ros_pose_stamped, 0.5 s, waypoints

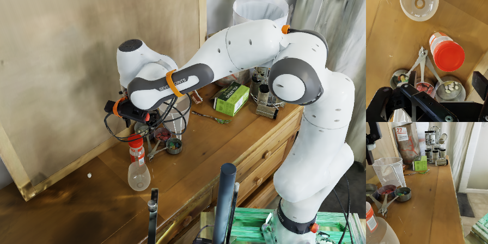R 229 524 172, 2 2 -100, 30 95 2, 81. Camera -651 330 1091, 71 3 -71, 5 -100 0
pose: {position: {x: 0.2289, y: 0.5236, z: 0.1721}, orientation: {x: 0.153, y: 0.988, z: 0.011, w: 0.010}}
gripper: {position: 0.0805}

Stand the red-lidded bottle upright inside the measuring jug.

pose: {position: {x: 0.2235, y: 0.5459, z: 0.1684}, orientation: {x: 0.154, y: 0.988, z: -0.003, w: 0.004}}
gripper: {position: 0.0798}
